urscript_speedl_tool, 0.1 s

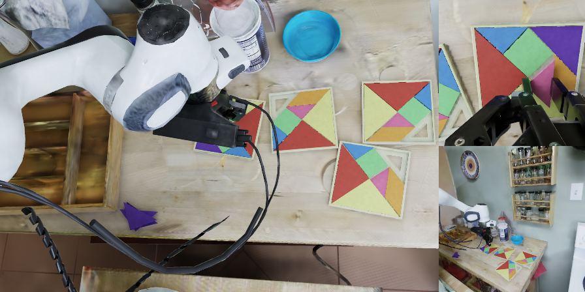R -188 819 321, 0 100 -1, -97 0 25, 28. Camera 856, -22 93 30, 97 23 0

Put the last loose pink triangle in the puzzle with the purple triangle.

speedl(in_tool([0.000, 0.000, 0.000, 0.00, 0.00, 0.00]), a=5)
rq_move(202)
